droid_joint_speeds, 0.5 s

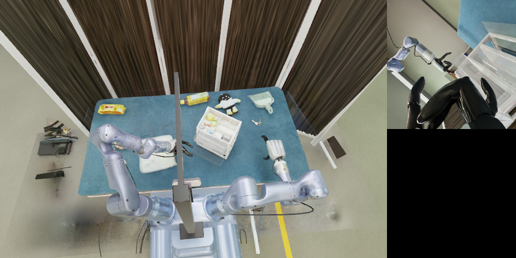R joints 3 -63 1 -93 -89 85 -6, 314 -424 198, 40 40 -83, 89 3 45, 105, tips -16 73 137, -22 164 138, -26 84 88, -42 83 81, -55 84 64. L joints -93 -61 -7 -114 -34 22 -7, 320 -24 201, -17 -98 -14, 75 -4 -66, 98, tips 30 73 133, 45 158 136, 36 81 79, 48 81 65, 66 80 60. Camera -177 -32 1308, 50 -1 -87, -6 -100 -2

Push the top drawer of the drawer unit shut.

[0.00, 0.00, 0.00, 0.00, 0.00, 0.00, 0.00, 0.00, 0.000, 0.000, 0.000, 0.000, 0.000, 0.000, 0.000, 0.000, 0.000, 0.000, 0.000, 0.000, 0.000, 0.000, 0.000, -0.17, -0.07, 0.11, 0.22, -0.17, -0.16, 0.05, 0.00, 0.000, 0.000, 0.000, 0.000, 0.000, 0.000, 0.000, 0.000, 0.000, 0.000, 0.000, 0.000, 0.000, 0.000, 0.000]
